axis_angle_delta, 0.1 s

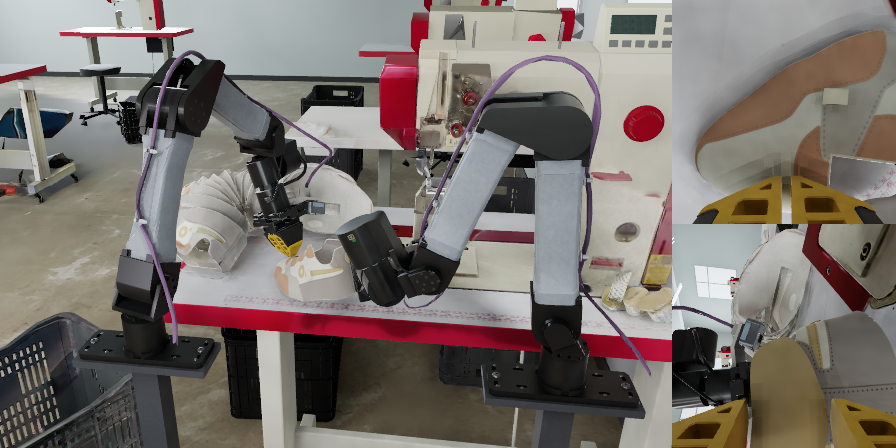R 181 -12 117, 95 26 -18, -13 -20 -97, 34. L 319 150 49, -11 -32 -94, -61 -73 31, 0. Camera -759 -108 565, 91 14 -38, 15 -99 -1

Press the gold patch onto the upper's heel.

right position: 0.5 0.5 -0.3; rotation: -0.93 0.27 0.27 0.3; gripper: 2.9
left position: -0.2 -0.3 -0.9; rotation: -0.02 -1.00 -0.07 0.9
